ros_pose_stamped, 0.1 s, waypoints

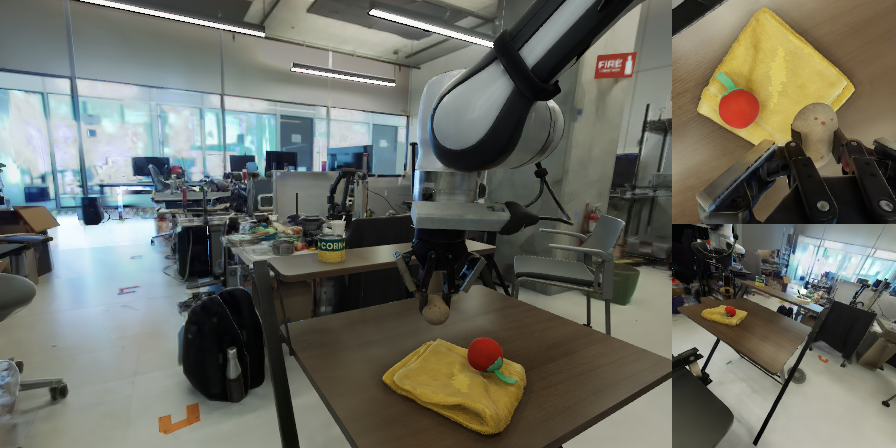R 657 200 126, 1 -1 -100, 44 90 0, 31. Camera 275 550 345, 90 -41 -17, -41 -91 2
pose: {position: {x: 0.6568, y: 0.2000, z: 0.1259}, orientation: {x: 0.226, y: 0.974, z: -0.003, w: 0.005}}
gripper: {position: 0.0314}

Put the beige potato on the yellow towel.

pose: {position: {x: 0.6574, y: 0.2002, z: 0.1235}, orientation: {x: 0.226, y: 0.974, z: 0.001, w: 0.003}}
gripper: {position: 0.0004}
